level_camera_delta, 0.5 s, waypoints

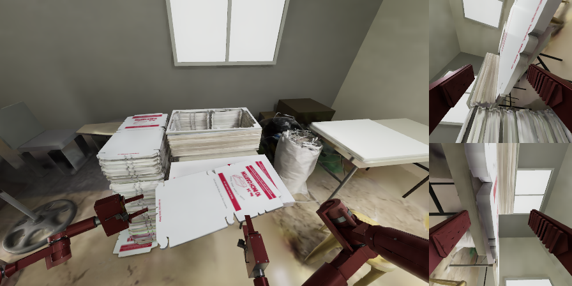R 140 643 313, -7 0 100, 0 -100 0, 76. L -331 620 391, 87 5 48, 8 96 -25, 71. Base. Head 0 34. Camera 698, 0 58 82, 100 0 0

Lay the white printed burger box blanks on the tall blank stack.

R496518535500499500481 L501506500500500500481 B500500500 E500501
